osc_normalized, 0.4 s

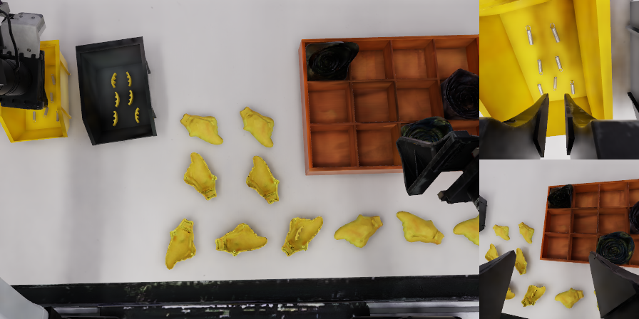R 289 -258 304, 88 22 -42, 11 -96 -27, 87. L 429 368 57, 33 1 -94, -10 -99 -5, 18. Camera 155 -8 863, 19 0 -98, 0 -100 0

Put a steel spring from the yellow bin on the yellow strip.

[0.000, 0.000, 0.000, 0.000, 0.000, 0.000, -1.00, -0.013, -0.001, -0.064, -0.004, 0.038, -0.008, 0.59]
